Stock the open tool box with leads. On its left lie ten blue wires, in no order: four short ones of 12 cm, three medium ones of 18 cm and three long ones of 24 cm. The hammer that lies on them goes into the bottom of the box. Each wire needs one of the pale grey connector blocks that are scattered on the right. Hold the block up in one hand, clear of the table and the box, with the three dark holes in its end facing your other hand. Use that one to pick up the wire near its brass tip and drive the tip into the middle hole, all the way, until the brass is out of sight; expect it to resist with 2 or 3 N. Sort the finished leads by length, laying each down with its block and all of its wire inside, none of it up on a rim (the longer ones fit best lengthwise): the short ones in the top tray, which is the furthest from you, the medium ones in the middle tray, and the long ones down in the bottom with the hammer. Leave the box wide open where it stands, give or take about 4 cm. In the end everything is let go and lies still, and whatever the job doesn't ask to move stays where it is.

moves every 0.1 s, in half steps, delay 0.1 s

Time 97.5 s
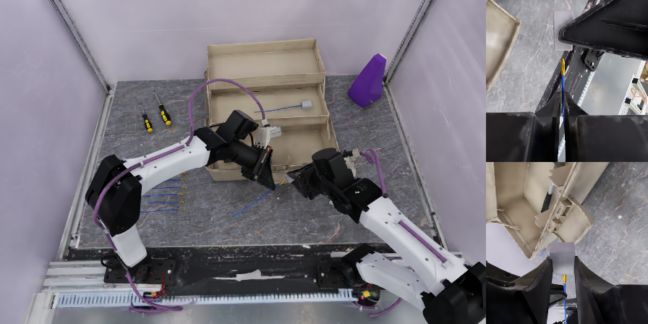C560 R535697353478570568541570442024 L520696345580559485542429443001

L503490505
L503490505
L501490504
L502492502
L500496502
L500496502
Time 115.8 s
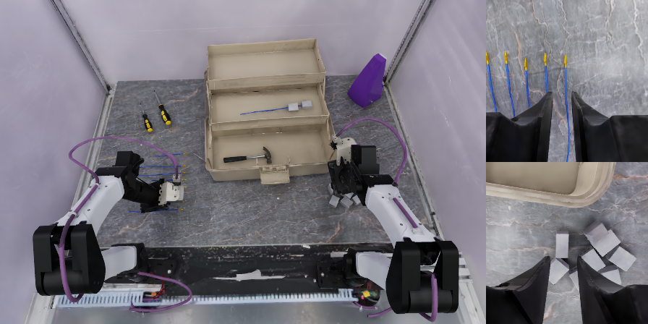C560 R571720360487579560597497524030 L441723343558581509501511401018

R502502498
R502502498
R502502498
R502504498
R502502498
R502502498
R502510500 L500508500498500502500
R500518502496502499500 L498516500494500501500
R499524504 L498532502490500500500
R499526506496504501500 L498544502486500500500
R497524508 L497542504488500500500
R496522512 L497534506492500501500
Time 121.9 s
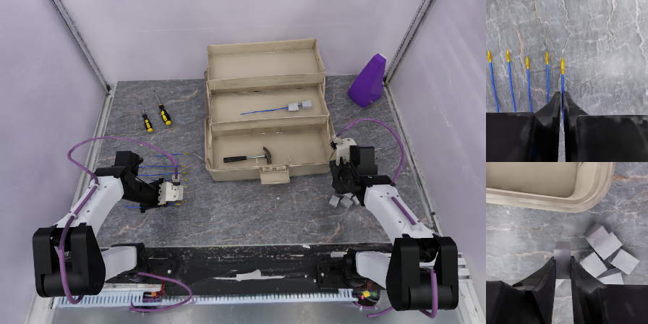C560 R571721361488578561598498522016 L440723343558581511502512401001

R461464490506518511490 L566468502484486485500
R450458484505526517490 L580466496476480482500
R447458478503532521490 L584466491470472481500
R438458470500538524490 L595462488465470478500
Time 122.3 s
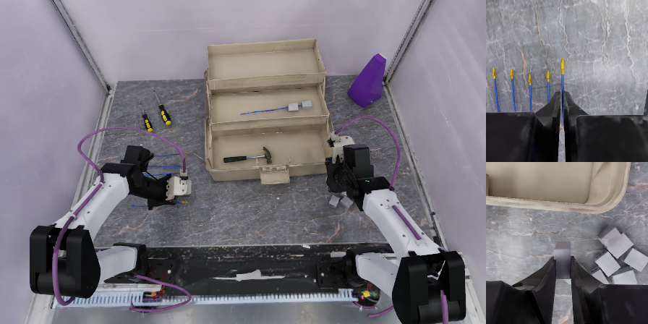C560 R564715360487574566598502517016 L448719343560580507505506400001

R436456468500544528490 L601460487461468478500
R440458469499550530490 L599460489459466477500
R446462471499554532490 L601458489457466477500
R455468477499558532490 L603456488457468479500
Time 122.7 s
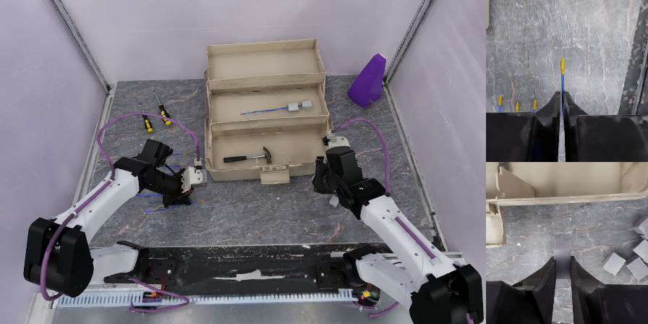C560 R552706356485570570599516505016 L461714341564577502515490402001

R460470482499560532490 L603454489457468479500
R469478489499562532490 L605452490459470479500
R475482494501562533490 L603452488459470479500
R482490499501562533490 L605452488459470479500
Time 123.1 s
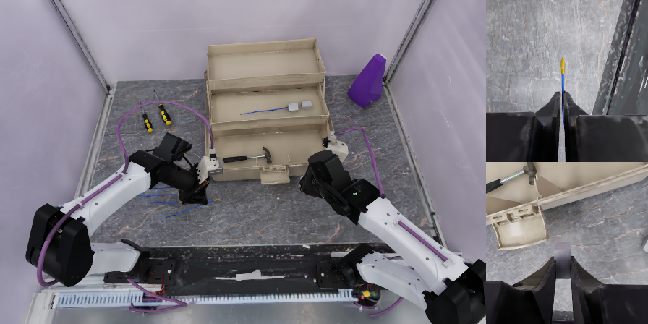C560 R542700352488567574593533485016 L474709340568573497526472408001

R485496504501562531490 L605450488459472479500
R491496507503560531490 L605450488459472479500
R492494511505560531490 L605448490459474479500
R494494511507558531490 L607446490459476479500
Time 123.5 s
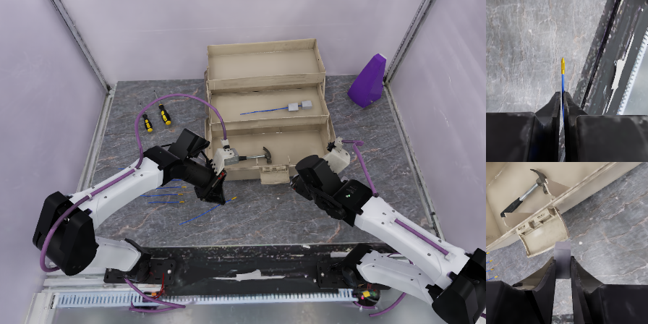C560 R538698352495565576580548464016 L487704338572569493535455418001

R494492511509558532490 L607446490458476481500
R496494512510554530490 L608448494460478482500
R498496510510550528490 L608450496462480482500
R506500511507540519490 L585458499470484485500
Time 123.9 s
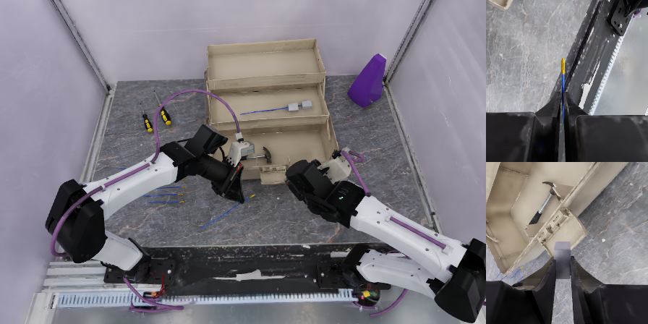C560 R534695352501562579560563450016 L501699337576564489541440431001

R511504508506530511490 L577466510478488486500
R513506506503522505490 L567472514486492488500
R514508504502518500490 L566476518492496489500
R512510502502514498490 L560480515494498489500
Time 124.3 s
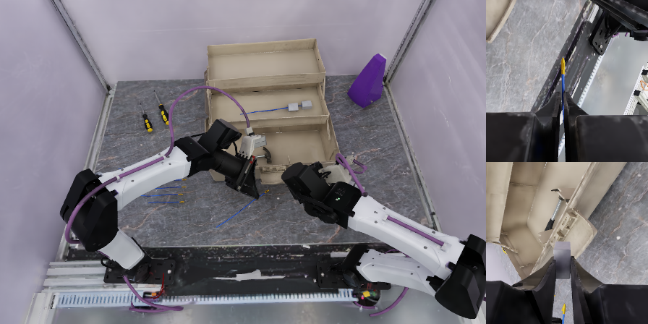C560 R534694353504560580546570445016 L510697339578561488544432441001

R512512502501512494490 L553480510495498491500
R512512502501510494490 L545482509495498491500
R512514502501508492490 L537484510497500491500
R514514500501508492490 L533486511499500492500
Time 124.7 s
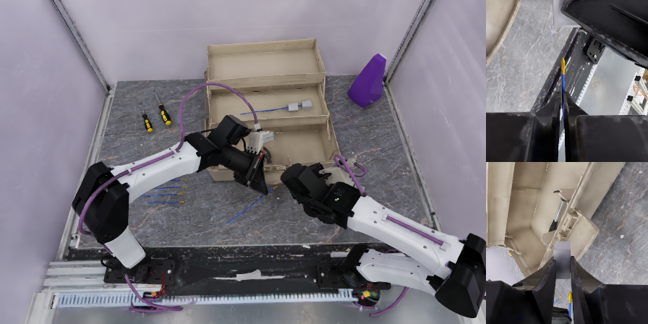C560 R534694353505560580542571444016 L515696342579560487544430443001

R512514500499506492490 L529488510501500492500
R510512500499504494490 L525488510501500494500
R508510499 L521488509501498494500
R504506499 L519488509501498494500
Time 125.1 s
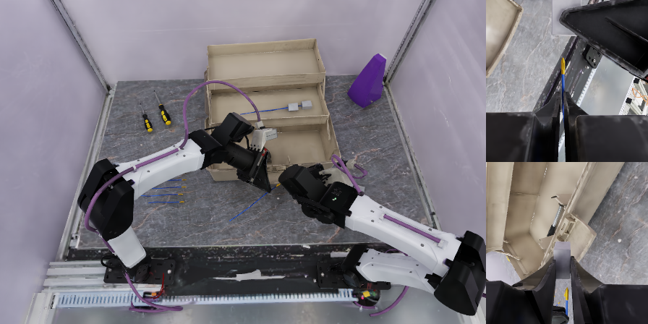C560 R535695353509559580542570443016 L518696343579560487544430443001

R502506498 L513490506
R502506498 L513492506
R500506498 L514492504
R500506498 L514492502
R500506498 L512492502
R500506498 L512492502
R500506498 L512492502
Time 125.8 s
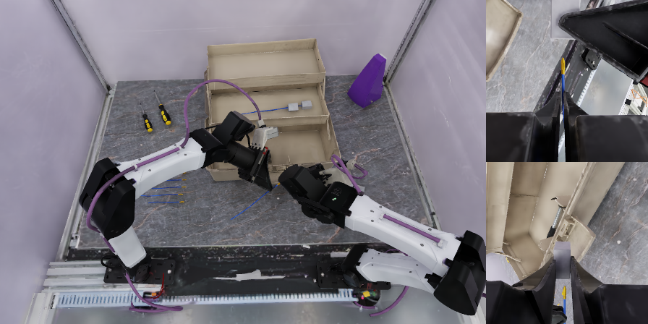C560 R535695353509559580543570443016 L518695344579560488544430444001

R500506498 L510492503
R500504498 L508494503
L506496501
L502498498
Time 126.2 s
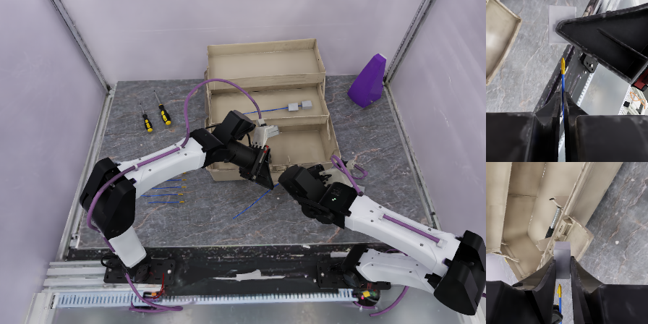C560 R535696353510559580543570443016 L519695345580559489543430444001

hold
L501500496
L501500496
L501500496
L501500496
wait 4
L502504500
L504506503
L507506505
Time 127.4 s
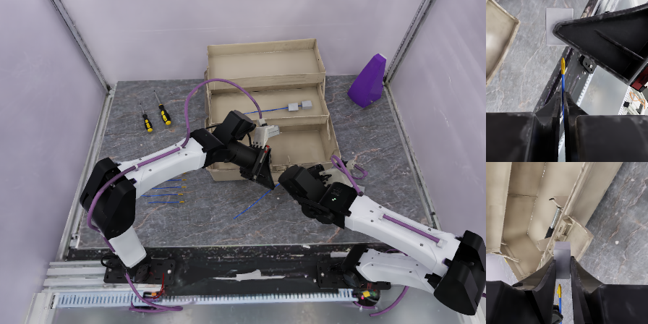C560 R535696353510559580543570443016 L520695345581558488543429444001

L509504507
L507500507
L505496505
L502498502
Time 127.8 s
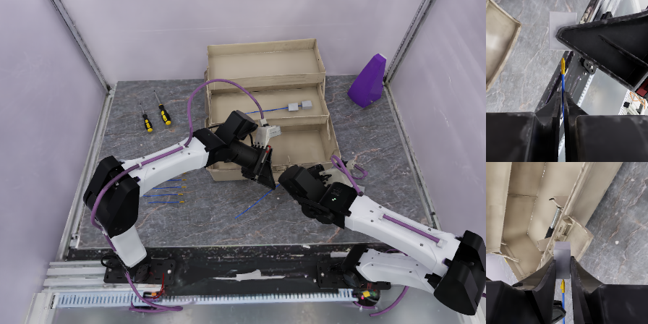C560 R535696353510559580543570443016 L521696345580558488543429444001

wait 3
R495500495500498500490
R489500492500496500490
R485500490500492500490
R484500487500492500490
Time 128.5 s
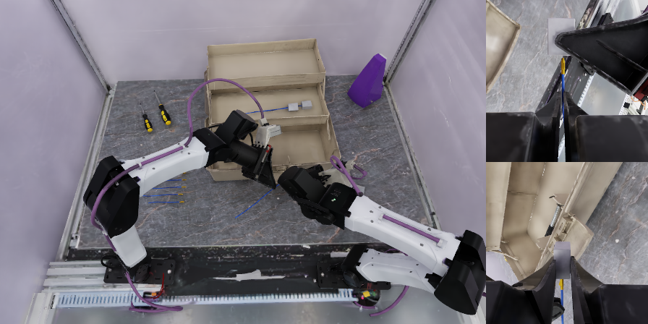C560 R534696353509559580544570443016 L521695346581558488543429444001

R489500492 L504500503
R491500495 L505500505
R494500497 L511498510
L514498512
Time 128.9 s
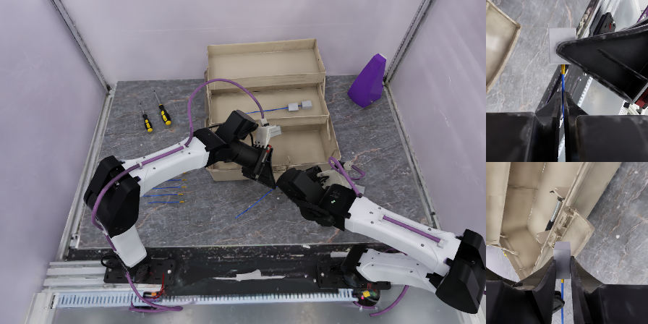C560 R533695352507559580545570445016 L521696346580558488543429444001

L516498513
R496500499 L518496517
R494498499 L519494521
R490498498 L519494521
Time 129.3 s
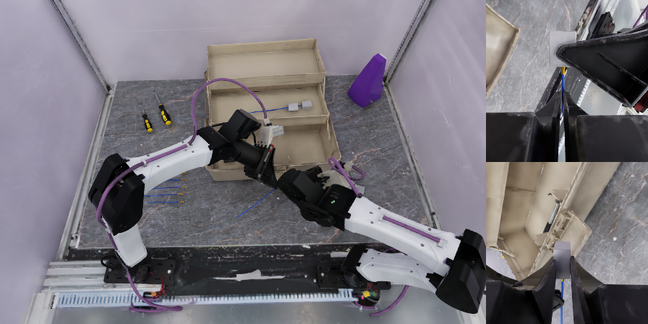C560 R534696352508559580546569444016 L522696346580559486543429445001

R490498498 L515494519507498497500
R488498498 L511494518507496497500
R488496498 L512494516509496497500
R490496500 L510494516509496497500
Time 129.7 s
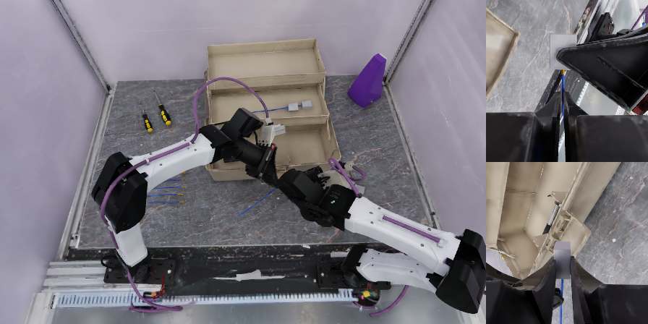C560 R534696352509559580546569444016 L523696346580559485543428445001

R490496500 L510494516509496497500
R490496500 L510494516507496497500
R492496501 L510492516507498497500
R496496501 L508494513507498497500
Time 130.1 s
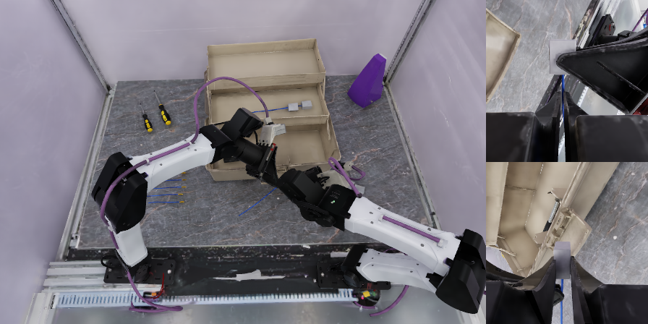C560 R534696351508559580545569444016 L524696347580559486543429445001

R496498501 L507494509
R496498499 L505494509
R496498499 L505496509
R496498499 L505494509
R496498499 L505494507
R496498499 L505494507
R496498499 L505494507
R496498499 L505494507
R496498499 L505494507
R496498499 L503496507
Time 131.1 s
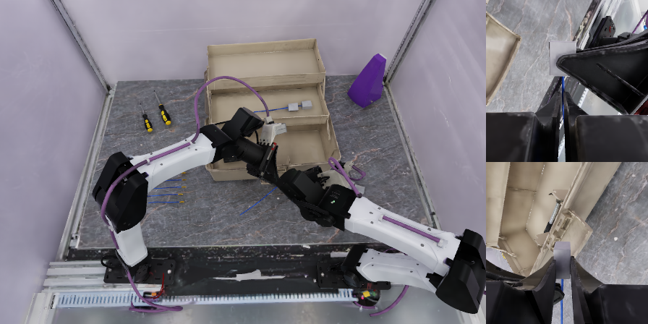C560 R534696352508559580545570444016 L524696347580559487543429444001

R496498499 L503496507
R494498499 L503494507
R496498499 L503496507
R496498499 L503496507
R494498499 L503496507
R496498499 L503496507
R494498499 L503496507502500498521
R494498499 L503496505502500498521
R496500499 L503496505502500498518
R506502501 L496502487494504501500
R506502501 L496500485494504501500
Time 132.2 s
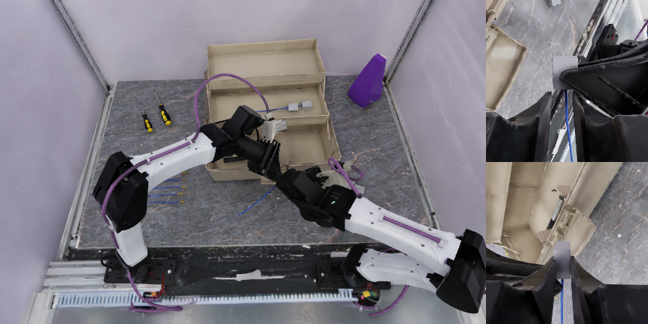C560 R532695352506559581545571445016 L525695350580559491544431442020

R506502501 L496500485494504501500
R504504501 L496500485494504501500
R504504501 L477478494496504499500
R504502501 L459458506499504496500
R504504501 L452450507499504496500
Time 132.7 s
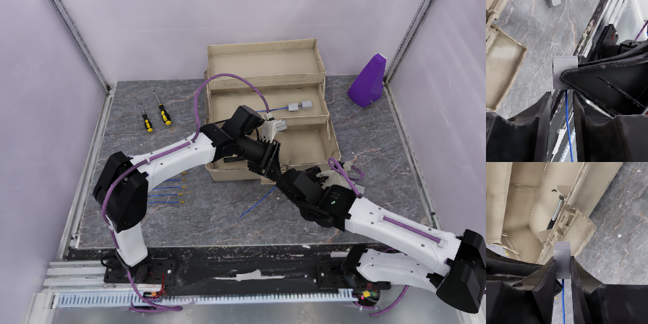C560 R532695352506558581544571445016 L525695350580559491544431442021

R506504499 L433458502509504497500
R512504500499502494490 L412474491518502501500
R519500505503506492490 L399506470529502509500
R521498507503508490490 L391544461534500515500
